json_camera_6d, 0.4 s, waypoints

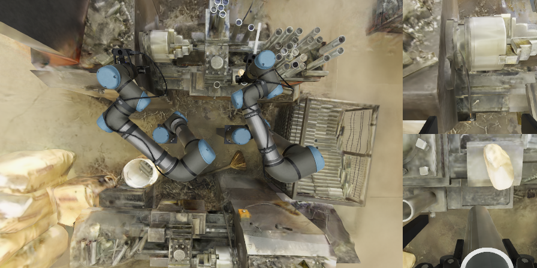R 261 -321 915, -1 -5 100, 100 1 1, 45. L -333 -356 782, 0 -52 85, 100 2 2, 88. Camera 2145, 1 6 -100
{"right": {"position": [0.261, -0.321, 0.915], "rotation": [0.015, -0.998, -0.053, 1.000, 0.015, 0.014], "gripper": 0.045}, "left": {"position": [-0.333, -0.356, 0.782], "rotation": [0.027, -0.851, -0.524, 1.000, 0.022, 0.015], "gripper": 0.088}}

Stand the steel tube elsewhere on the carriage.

{"right": {"position": [0.256, -0.342, 1.007], "rotation": [0.016, -0.999, -0.051, 1.000, 0.015, 0.012], "gripper": 0.004}, "left": {"position": [-0.333, -0.356, 0.782], "rotation": [0.027, -0.851, -0.524, 1.000, 0.022, 0.015], "gripper": 0.088}}
